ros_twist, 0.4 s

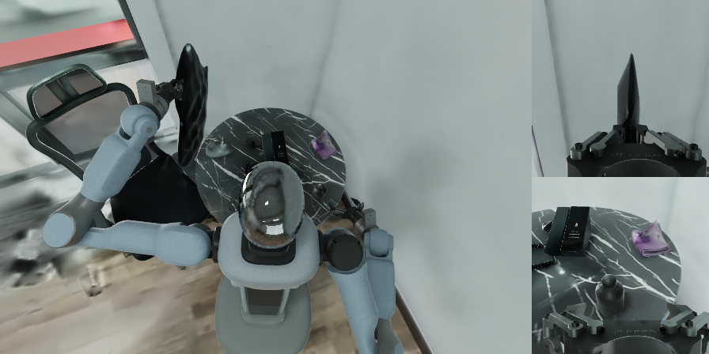R 298 -321 153, 78 25 -58, 29 -96 -1, 103. L 570 329 565, 93 -14 -33, -15 -99 0, 14. Camera -193 11 1282, 47 0 -88, 3 -100 1

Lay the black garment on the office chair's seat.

right_twist: {linear: {x: 0.000, y: 0.000, z: 0.000}, angular: {x: 0.00, y: 0.00, z: 0.00}}
right_gripper: {position: 0.103}
left_twist: {linear: {x: -0.023, y: 0.141, z: -0.023}, angular: {x: 0.00, y: -0.03, z: 0.22}}
left_gripper: {position: 0.000}
